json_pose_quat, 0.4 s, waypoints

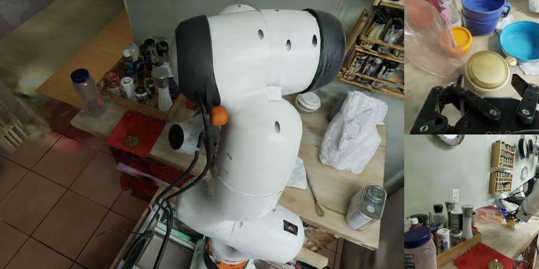R 359 94 47, 60 -39 -70, -55 -83 0, 87. Camera -193 -16 878, 53 25 -81, 43 -90 0
{"arm": {"position": [0.359, 0.094, 0.047], "rotation": [0.111, 0.883, -0.266, 0.370], "gripper": 0.087}}

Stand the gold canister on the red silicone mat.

{"arm": {"position": [0.367, 0.092, 0.028], "rotation": [0.113, 0.883, -0.274, 0.363]}}
